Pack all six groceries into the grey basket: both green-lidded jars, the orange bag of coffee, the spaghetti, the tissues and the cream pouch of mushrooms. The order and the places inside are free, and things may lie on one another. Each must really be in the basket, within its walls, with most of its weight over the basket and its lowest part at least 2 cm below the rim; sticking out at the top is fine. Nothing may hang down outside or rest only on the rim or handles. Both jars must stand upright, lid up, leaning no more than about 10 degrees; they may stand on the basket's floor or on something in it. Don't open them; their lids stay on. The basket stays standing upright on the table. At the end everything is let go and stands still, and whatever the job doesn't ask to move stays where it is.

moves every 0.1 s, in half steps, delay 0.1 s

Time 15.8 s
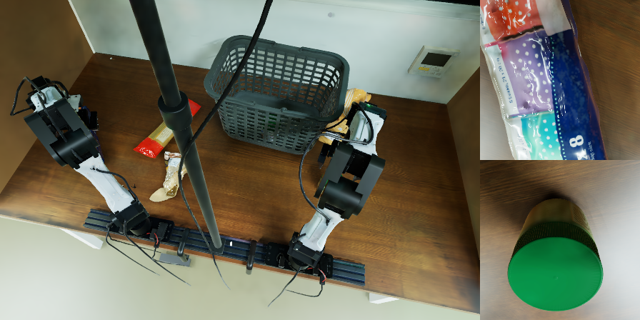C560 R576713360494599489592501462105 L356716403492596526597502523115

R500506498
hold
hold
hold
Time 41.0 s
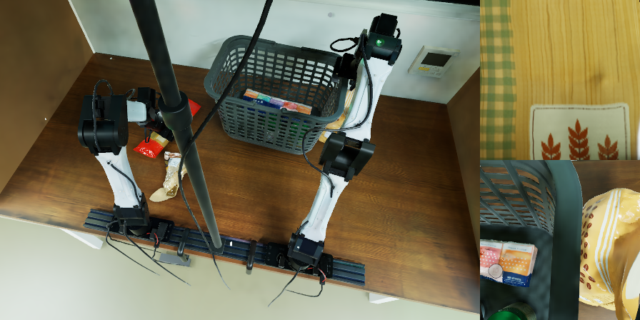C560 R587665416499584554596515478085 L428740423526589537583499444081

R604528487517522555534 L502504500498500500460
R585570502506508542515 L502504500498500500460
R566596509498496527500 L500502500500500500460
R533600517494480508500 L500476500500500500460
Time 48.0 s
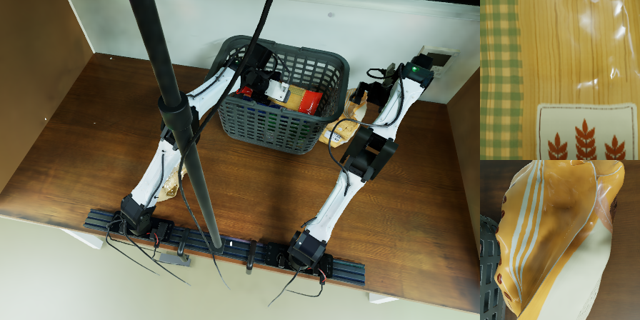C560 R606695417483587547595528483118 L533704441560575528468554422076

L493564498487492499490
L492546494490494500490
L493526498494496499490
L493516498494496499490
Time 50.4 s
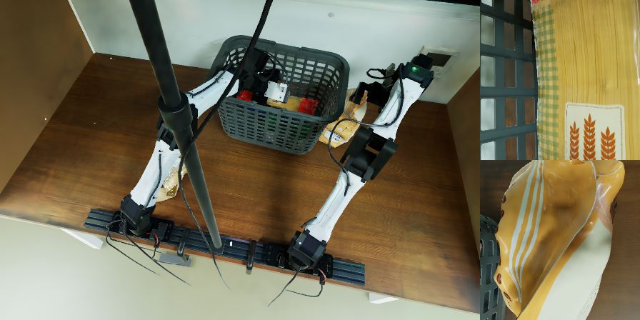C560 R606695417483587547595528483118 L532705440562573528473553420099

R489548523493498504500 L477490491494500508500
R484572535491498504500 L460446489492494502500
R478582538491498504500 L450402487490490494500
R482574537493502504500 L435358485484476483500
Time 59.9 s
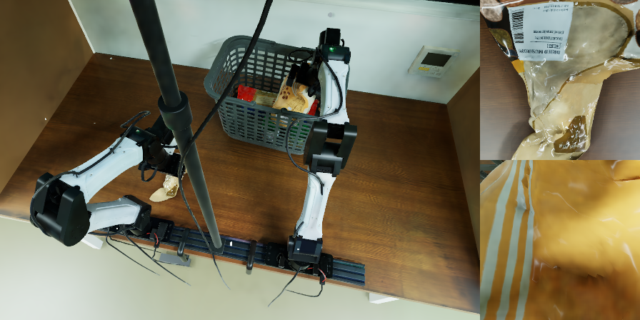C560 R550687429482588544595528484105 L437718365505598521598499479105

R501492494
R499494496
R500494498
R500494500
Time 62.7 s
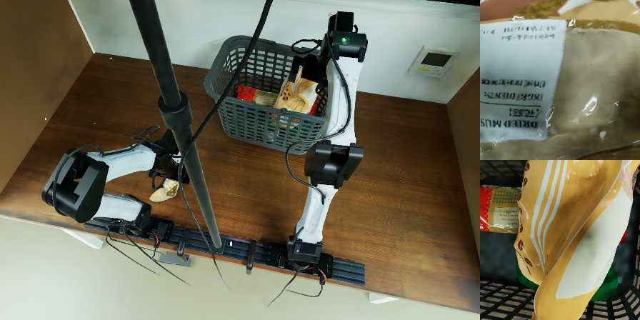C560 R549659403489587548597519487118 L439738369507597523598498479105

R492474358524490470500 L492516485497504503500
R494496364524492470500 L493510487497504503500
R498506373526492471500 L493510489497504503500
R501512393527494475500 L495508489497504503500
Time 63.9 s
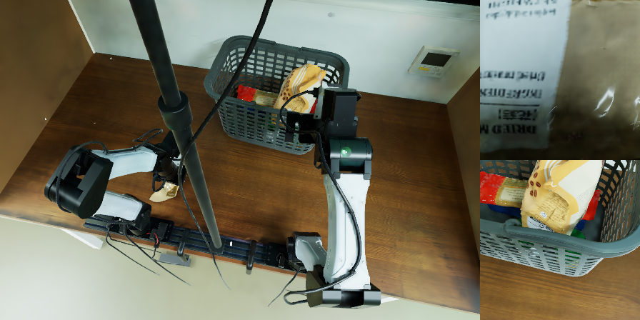C560 R545651365502567574600499498118 L438739368506597522597499477061

R506512507
R503508503
hold
hold
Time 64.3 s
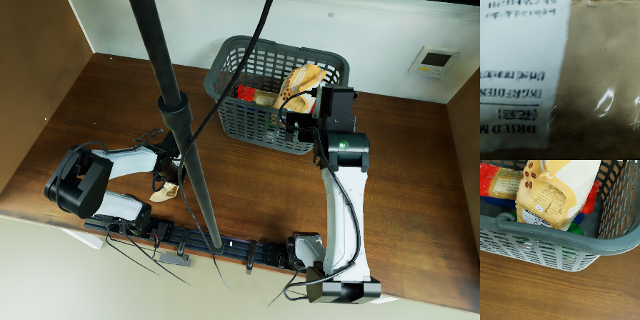C560 R545654367503569572600498498118 L438740368506597522597499477061

L500474500
L500446500
L504414509
L518390533511498493490
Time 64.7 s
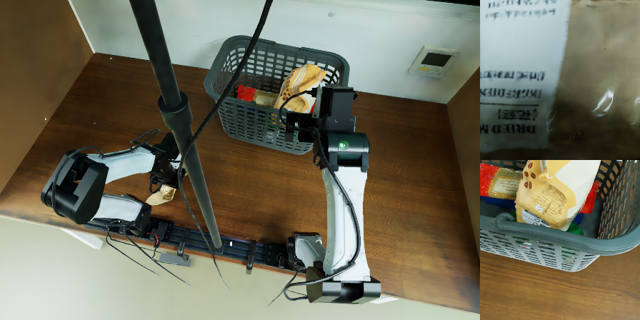C560 R545654367503569572600498498118 L436735363503599515597501477061

L522412540515498492490
L518446533513500493490
L511472522507498496490
L511476520507498496490
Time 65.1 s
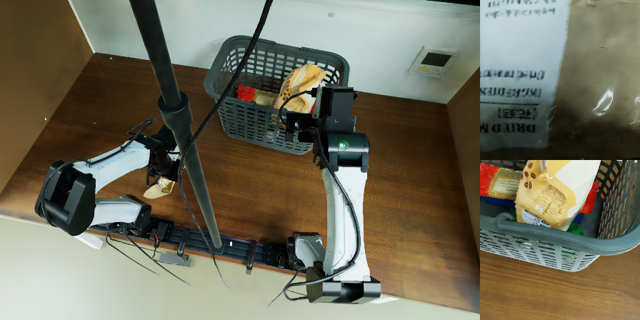C560 R545654367503569572600498498118 L437728365504598518597500477061

L511476520507498496490
L511476520507498496490
L510480516505498497490
L507486511
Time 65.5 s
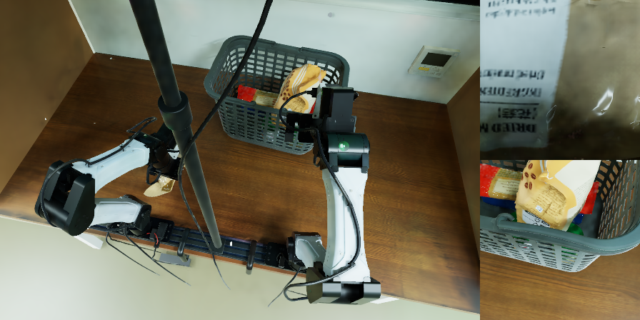C560 R545653367503569572600498498118 L438725367505598521597500477061

L503494505
hold
hold
hold
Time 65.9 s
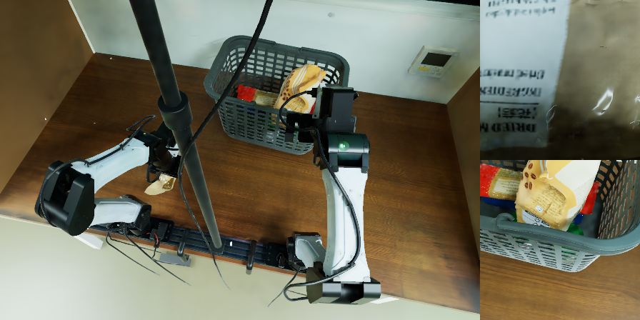C560 R545653367503569572600498498118 L438725368506598521597499478061

L512468507505504495490
L524438515508508492490
L542398531517514486490
L552378537521518483490
L556366538522522482490
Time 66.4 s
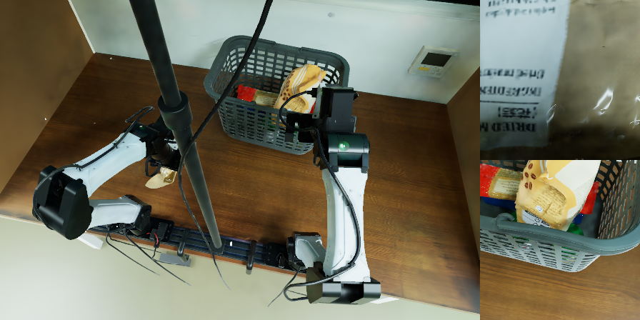C560 R545653367503569572600498498118 L443710372512595527596495474061

L558364537525524484490
L561364541527526483490
L562368545527526485490
L566378552524524488490
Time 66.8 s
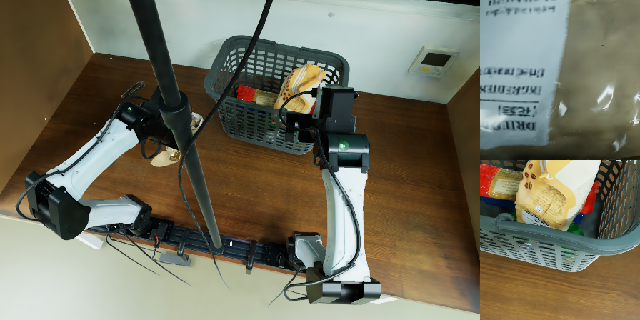C560 R545653367503569572600498498118 L453685379527587541592490462061

L569388557520522491490
L578400568519518495490
L582408577518516498490
L587420588519514502490
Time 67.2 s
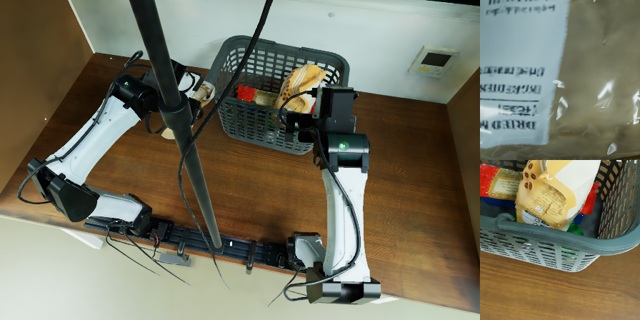C560 R545653367503569572600498498118 L466665390537579548587488453061

L587428594519512504490
L590438602524512507490
L589446606527510508490
L591462612527510508490
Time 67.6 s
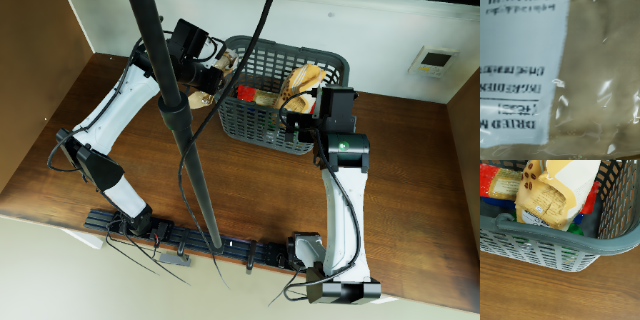C560 R545653367503569572600498498118 L483651407542572555584492446061

L592474618527508508490
L590520616514498505490
L587558613500488500490
L564610594484480502490
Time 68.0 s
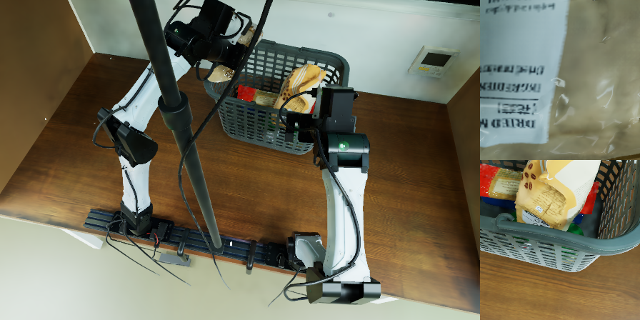C560 R545653367503569572600498498118 L499649425544566561583496444060

L543642576472474503490
L517658555468478512490
L505658548471482515490
L495652538476490520490
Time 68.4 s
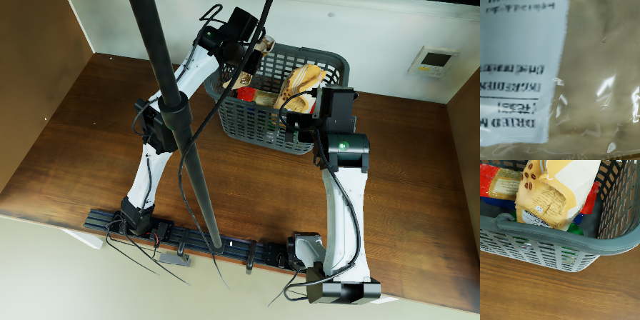C560 R545653367503569572600498498118 L506673434536577552588492453060

L490646533480494521490
L482640529482496521490
L479642526484498520490
L480634519488500517490
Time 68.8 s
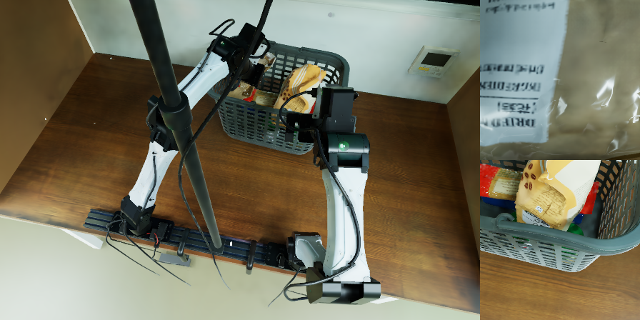C560 R545653367503569572600498498118 L507689437530583547589493455060

L480622513491500514490
L481600507493500514490
L478576503497500511490
L481548507500500508490
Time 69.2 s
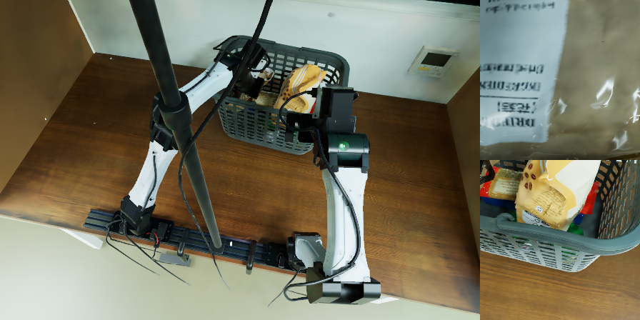C560 R545653367503569572600498498118 L507704438527586544589494456060

L478532503500500508490
L481512507501500506490
L481510507501500506490
L481508507501500506490
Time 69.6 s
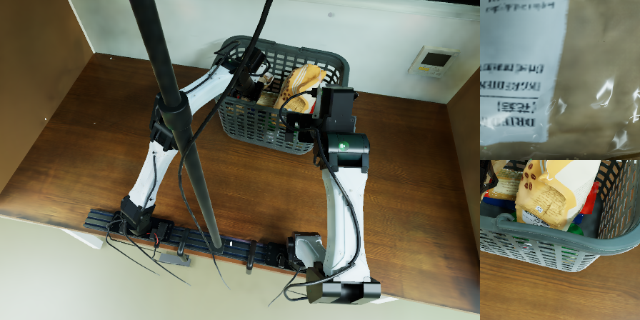C560 R545653367503569572600498498118 L507707437526587543589495456060

L481508507501500506490
L483506506501500506490
L487502505
L495498503
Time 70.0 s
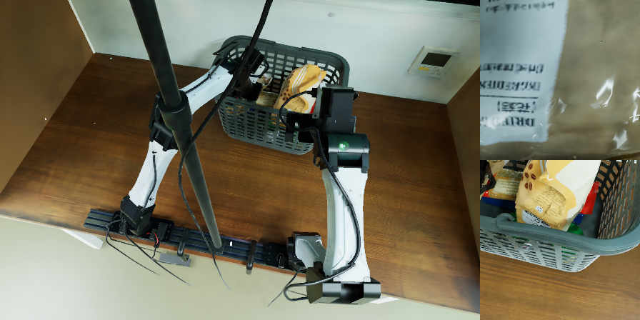C560 R545653367503569572600498498118 L504709438524587542590497456060

hold
L500496500
L502496500
L500494500
L502494500
L502494500
L502494500
L502494500
L502494500
L502494500502500500525
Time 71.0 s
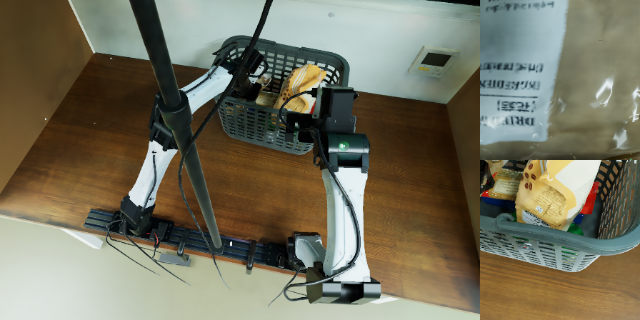C560 R545653367503569572600498498118 L504709438523587543589498455060

L502494500502500500524
L500496500502500500520
hold
L500510498
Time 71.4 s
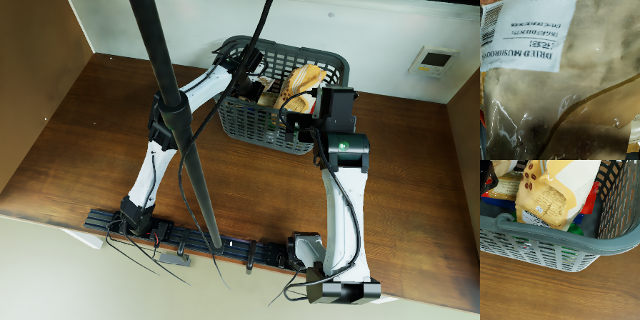C560 R545653367503569572600498498118 L504707439524586544589498455083

L499514496
L496482491
L492448485
L490400474501496498500
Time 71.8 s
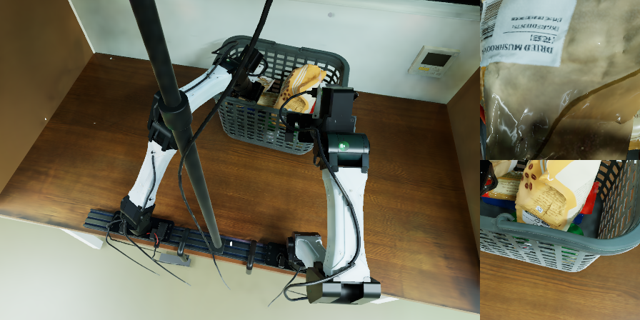C560 R545653367503569572600498498118 L502707436521589541590499456084

L493352473510492489500
L488330460518492488500
L484330444520494487500
L468354427517502492500
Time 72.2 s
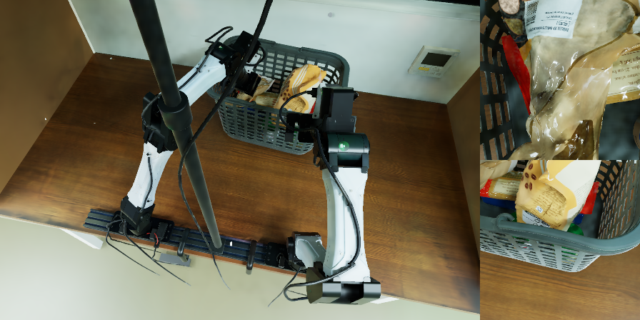C560 R545653367503569572600498498118 L499688431522587544590499457084

L452376419516506496500
L427410411510510500500
L415436405507512502500
L407454405506514501500
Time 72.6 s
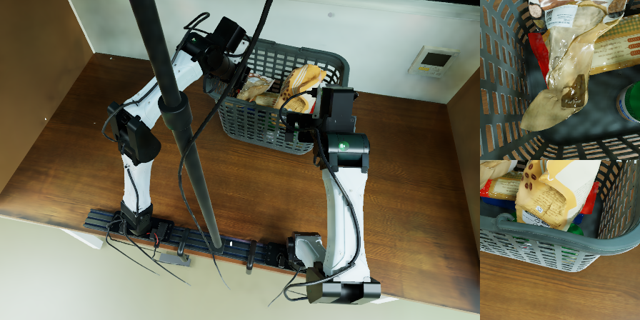C560 R545653367503569572600498498118 L487665415527581552589499455084

L406462409505512497500
L402470410508510492500
L403474412510508489500
L407482413512508489535
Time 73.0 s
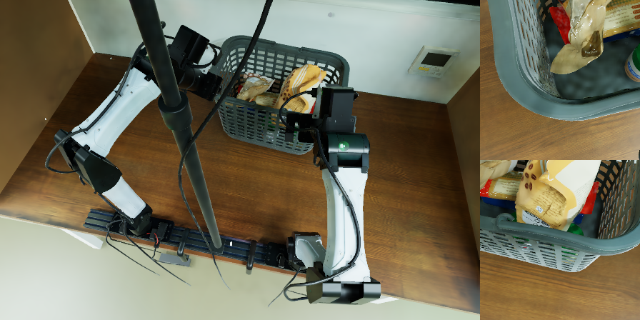C560 R545653367503569572600498498118 L468656398531575558588500452084

L414484416514506488535
L427492427512504491516
L435494435513502493500
L467504465505504497500
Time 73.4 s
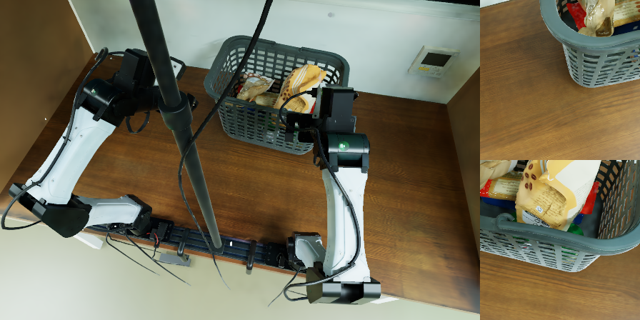C560 R545653367503569572600498498118 L451652384536565567589499454118

L493512489
L512520505492506502500
L514522509492506502500
L515520511492504502500
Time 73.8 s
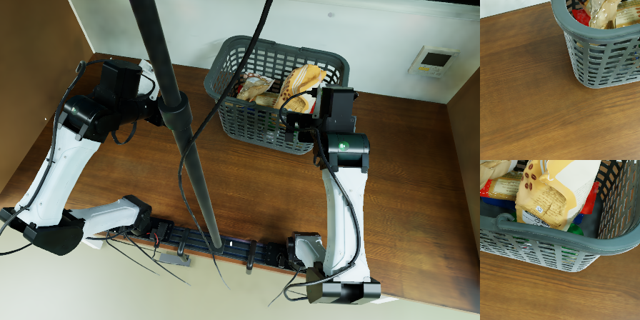C560 R545653367503569572600498498118 L449651381537563569588499453118

L515520511492504502500
L510514508494504501500
L507508504
hold
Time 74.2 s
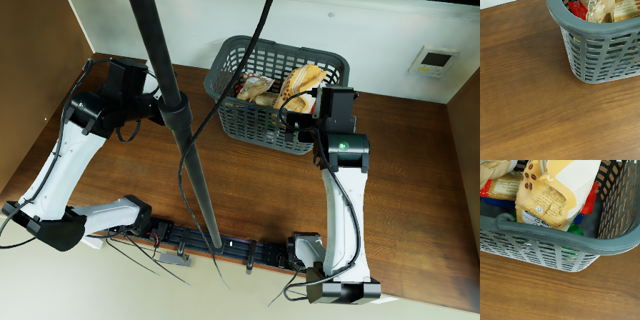C560 R545653367503569572600498498118 L450653382537566566588499452118

hold
hold
hold
hold
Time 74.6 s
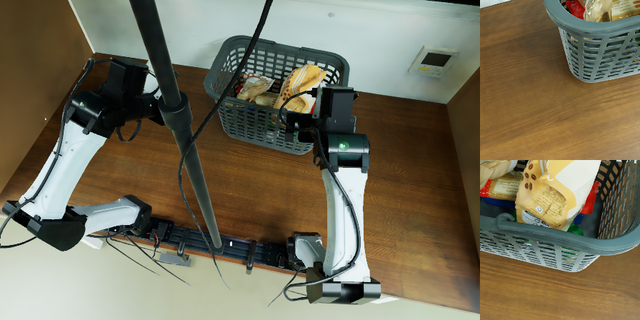C560 R545653367503569572600498498118 L451653382538566565587499451118

hold
hold
hold
hold
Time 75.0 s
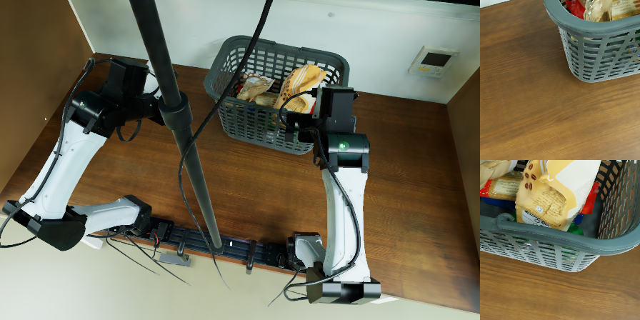C560 R545653367503569572600498498118 L451653382538566565587499451118

hold
hold
hold
hold
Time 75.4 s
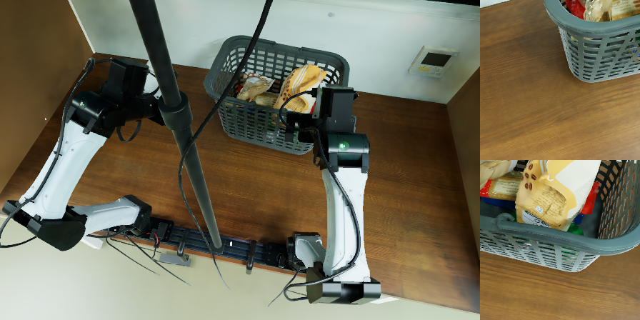C560 R545653367503569572600498498118 L451653382538566565587499451118

hold
hold
hold
hold
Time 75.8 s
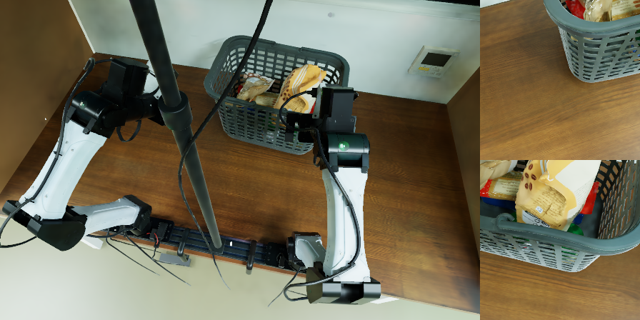C560 R545653367503569572600498498118 L451653382538566565587499451118

done
